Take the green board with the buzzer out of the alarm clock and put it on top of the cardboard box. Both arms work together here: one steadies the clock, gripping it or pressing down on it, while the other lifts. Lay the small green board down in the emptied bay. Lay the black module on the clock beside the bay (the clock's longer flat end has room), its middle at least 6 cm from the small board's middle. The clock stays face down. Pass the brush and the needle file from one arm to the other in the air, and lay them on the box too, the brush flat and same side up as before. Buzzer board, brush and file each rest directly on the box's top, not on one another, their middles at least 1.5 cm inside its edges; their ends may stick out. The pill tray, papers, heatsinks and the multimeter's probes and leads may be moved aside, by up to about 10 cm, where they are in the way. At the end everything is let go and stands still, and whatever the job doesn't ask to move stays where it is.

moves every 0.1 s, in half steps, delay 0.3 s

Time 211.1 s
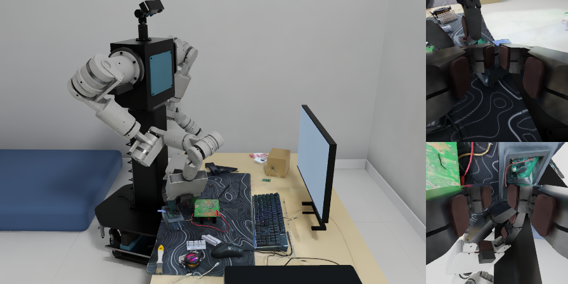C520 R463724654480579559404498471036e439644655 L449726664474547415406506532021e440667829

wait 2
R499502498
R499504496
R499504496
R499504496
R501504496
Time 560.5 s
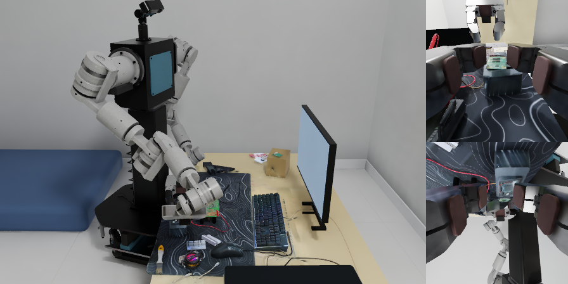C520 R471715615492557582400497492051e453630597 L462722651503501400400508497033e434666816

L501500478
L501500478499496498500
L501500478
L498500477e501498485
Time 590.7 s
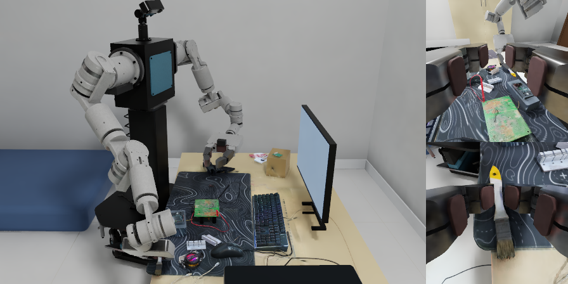C520 R450736579505568573599503490019e434629570 L499676663472510404404503528041e507648845

R500480500
R503472503
R505464509
R505468509
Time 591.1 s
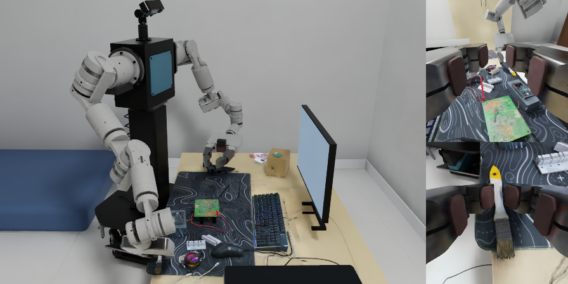C520 R450734579505568573599503490019e435629572 L499676663472510404404503528040e507648845

R505474507
R501486504
R501496502
hold
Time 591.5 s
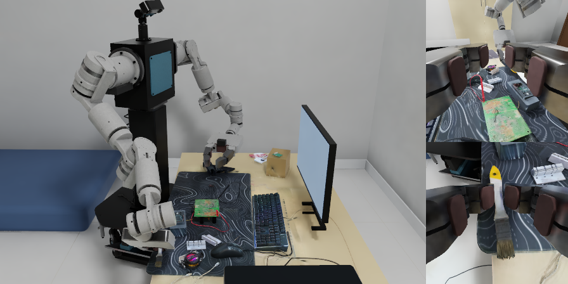C520 R451727580505568573599503490019e440628575 L499676663472510404404503528040e507648845

hold
hold
hold
hold
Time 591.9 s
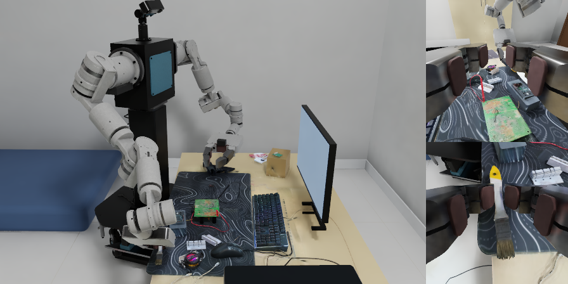C520 R451726581506568573599503490019e441628576 L499676663472510404404503528041e507648845

hold
hold
hold
hold
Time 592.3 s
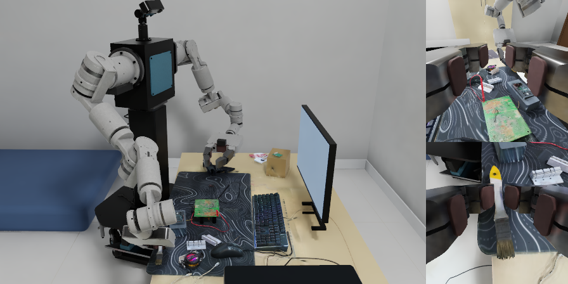C520 R451726581505568573599503490019e441628576 L499676663472510404404503528040e507648845

hold
hold
hold
hold
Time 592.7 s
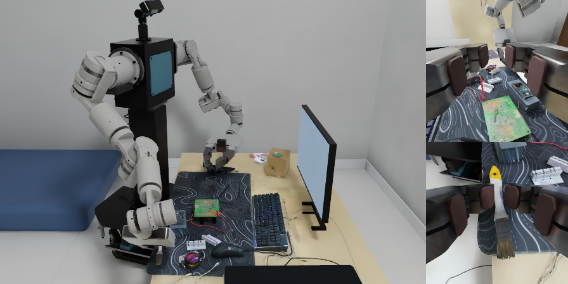C520 R451726581505568573599503490019e441628576 L499676663472510404404503528040e507648845

hold
hold
hold
hold
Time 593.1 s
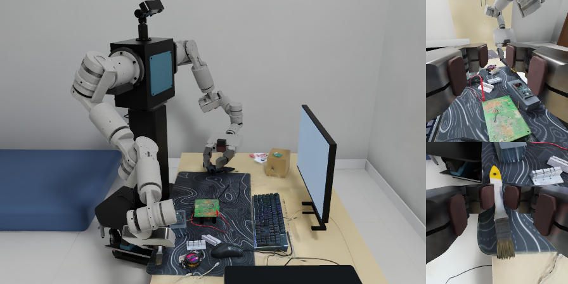C520 R451726581505568573599503490019e441628576 L499676663472510404404503528040e507648845

hold
hold
hold
hold
